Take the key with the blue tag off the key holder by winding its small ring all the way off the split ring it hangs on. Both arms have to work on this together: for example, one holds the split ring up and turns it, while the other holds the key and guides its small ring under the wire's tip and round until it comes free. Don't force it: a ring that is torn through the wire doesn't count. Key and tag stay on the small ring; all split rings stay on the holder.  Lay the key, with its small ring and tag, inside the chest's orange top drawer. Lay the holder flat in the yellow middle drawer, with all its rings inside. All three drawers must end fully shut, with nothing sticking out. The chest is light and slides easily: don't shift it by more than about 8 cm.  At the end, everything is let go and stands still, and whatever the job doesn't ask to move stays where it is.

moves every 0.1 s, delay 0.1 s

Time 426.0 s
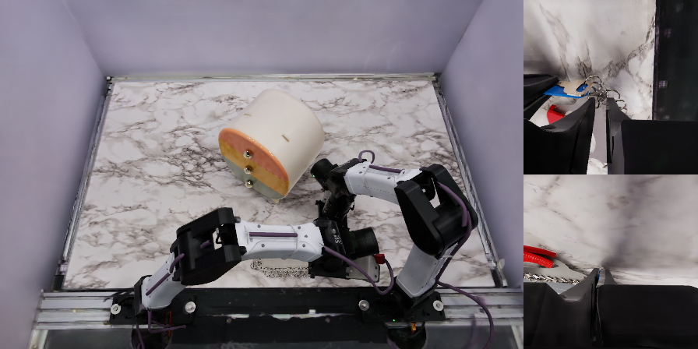C560 R539739327480594474597515482004 L537736315521597508484511402014

R498501503 L503496501
R498501503 L503496500
R498501503 L503496500
R498501503 L503497500
R498501503 L503498500
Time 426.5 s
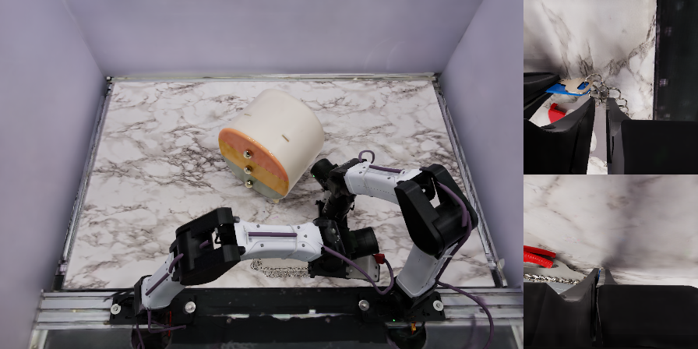C560 R539739327480594474597515482004 L537735315521597508484512402014

R497500503 L502499501
R498500503 L502500500
R498500503 L502500500
R498499502 L502500500
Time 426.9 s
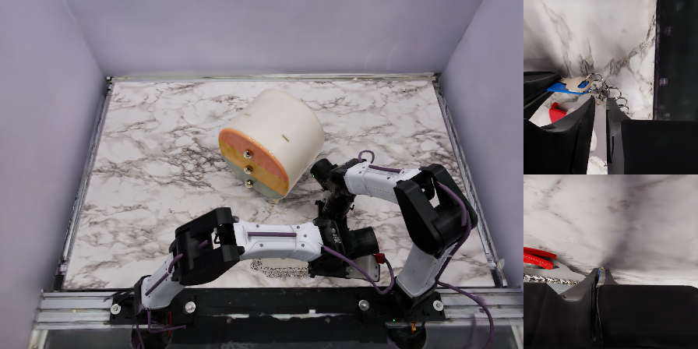C560 R538739327480595474597516483004 L537735315522597508484512402014

R498499501 L502499501
L502500501
L502500500
L502500500
L502500500
L502500501
L502500501
hold
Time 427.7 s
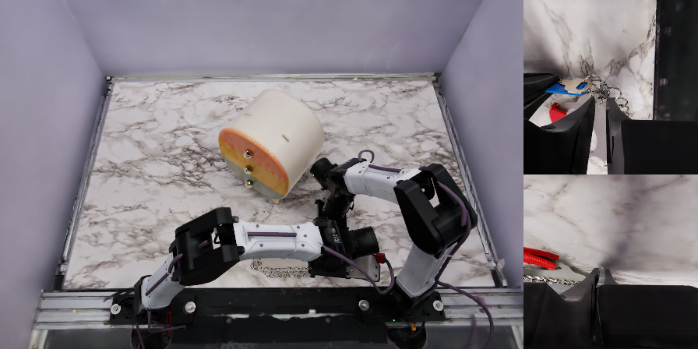C560 R538739327480595475597516483004 L537735315522597508484512402014

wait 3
R500500500
R500500501 L500501501
R501500502 L500501502
R501500503 L500501503
R501500503 L500501505
R501501502 L500502506
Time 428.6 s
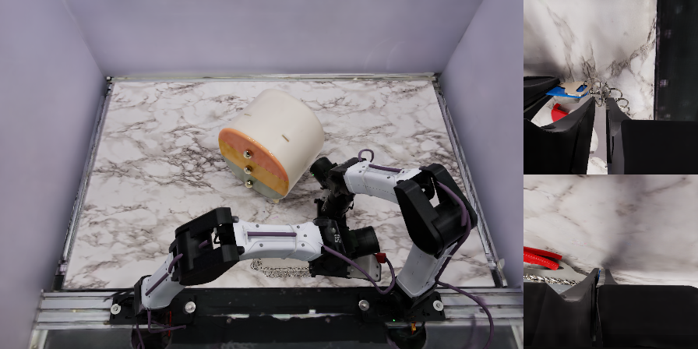C560 R538739328479595475597517483004 L538734315523597508483512402014

R502501501 L499503506
R502502500 L499504506
R502501499 L498504504
R502501499 L499504503
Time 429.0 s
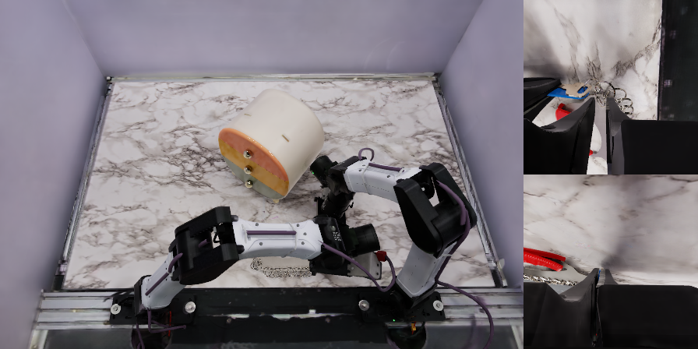C560 R537739329479595476597517482004 L538734316523597509483513402014

R503501498 L498504503
R503501497 L498505503
R503501497 L498505502
R502501497 L498505501
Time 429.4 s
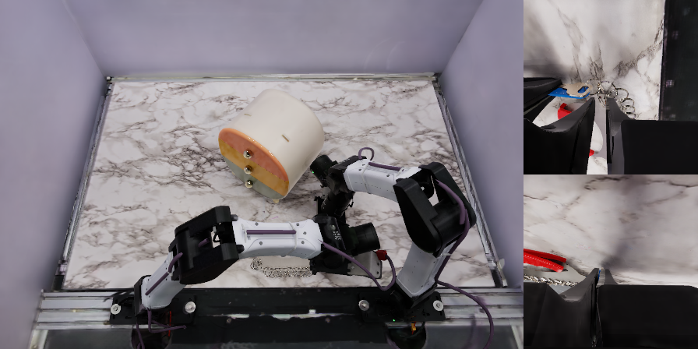C560 R538739330479595476597517482004 L539734317524597509484513402014

R502501497 L498505500
R502500498 L498505500
L498504500
L499504500
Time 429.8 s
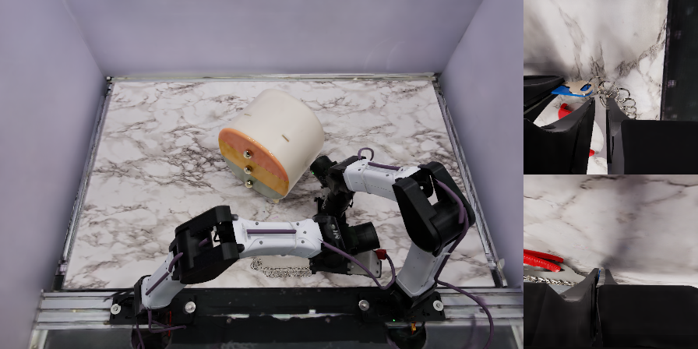C560 R538739329480595475597516483004 L538734317523597509484513402014

L499502500
hold
hold
hold
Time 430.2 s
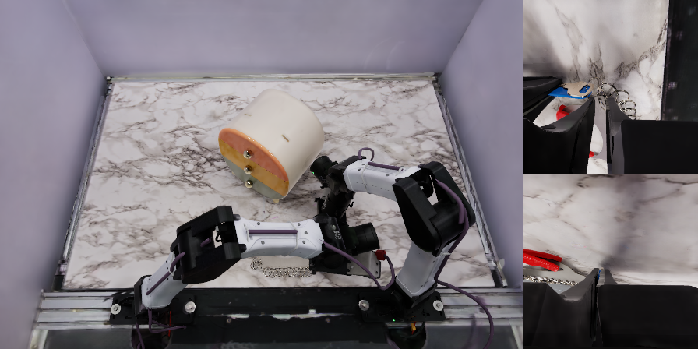C560 R538739329480595474597516483004 L538735317522597509484512402014

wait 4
R499500500
R499500501 L499499501
L498499502
R499500503 L497499503
R498500503 L497498502
R498500503 L496498501
R499501503 L497498500
R499501502 L497498499
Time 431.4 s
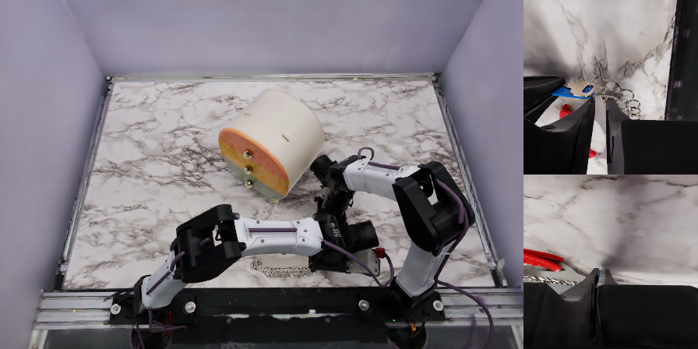C560 R538739329480595475597516483004 L538735318522597509484513402014

R499501502 L497498499
L497498499
L497499499
L497499499
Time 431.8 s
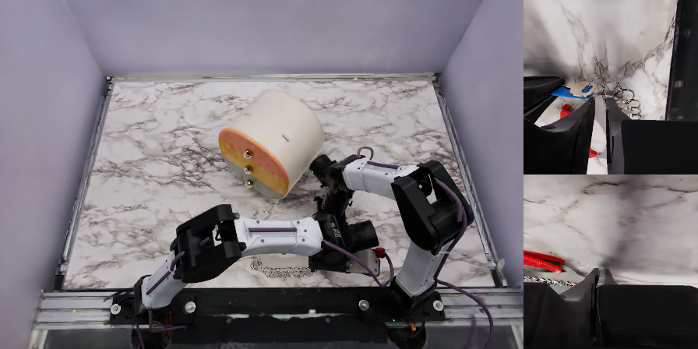C560 R538739330480595475597516483004 L538735318522597509484513402014

L497499499
L497499499
L498498499
L500497499
L501496500
L501496500
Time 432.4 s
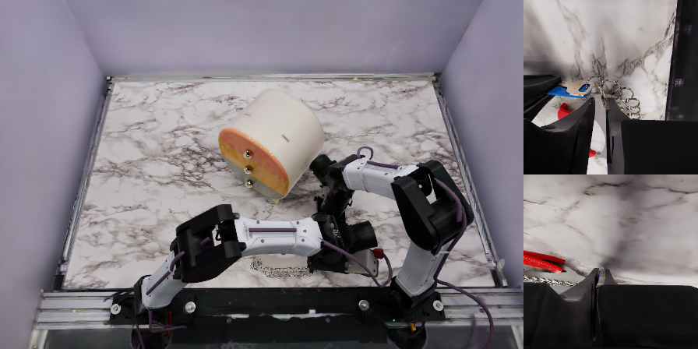C560 R538739330480595475597516483004 L537736318521597509484512402014

L500498499
hold
hold
hold
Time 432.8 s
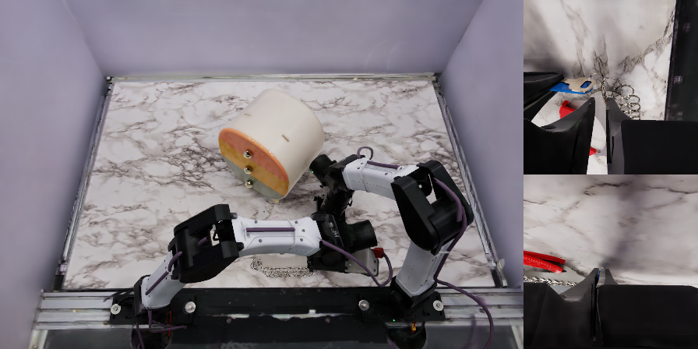C560 R538739330480595475597516483004 L537735318522597509484513402014

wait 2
L501501499499500499495
L501502499499500499495
L501502498499500499495
L502500498500500499495
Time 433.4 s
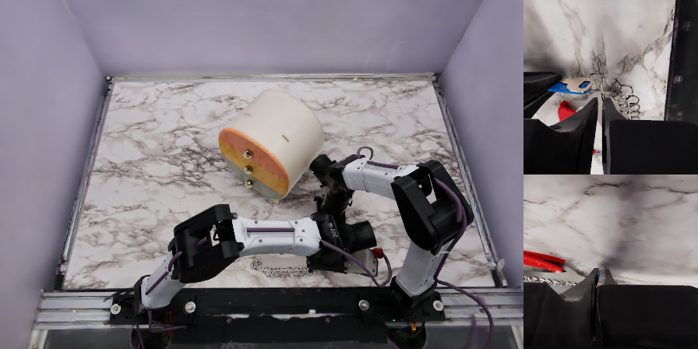C560 R538739330480595475597516483004 L537735318522597509484512402008

L502500498500500499495
L502499498
L502499499
L502499499
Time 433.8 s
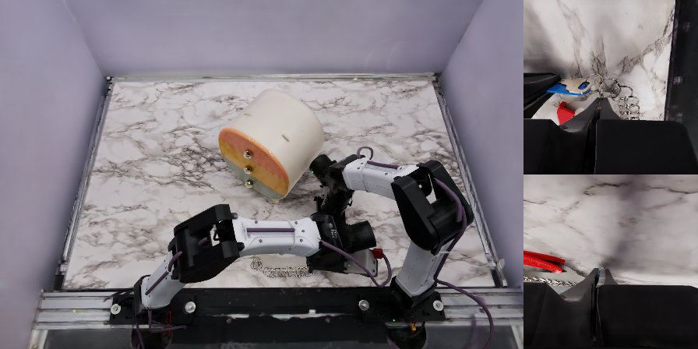C560 R538739330480595475597516483004 L537735318522597509484512402002

L502499498500500499508
L502499499
L502499499
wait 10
R501499500
hold
R502498501
R502497501 L499500500
R503496501 L499499500
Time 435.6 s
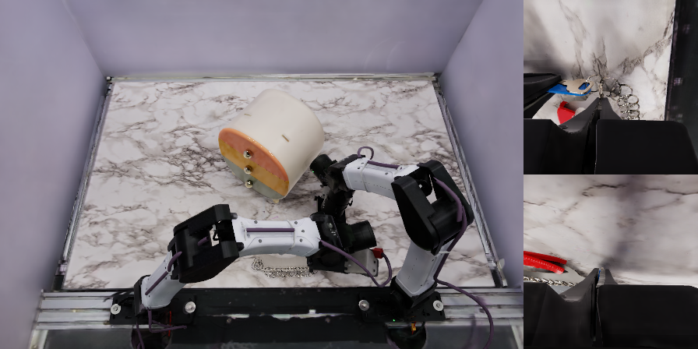C560 R538739330480595475597516483004 L537735318523597509484513402002

R503495501
R502495501
R502495501 L500499499
R501495501
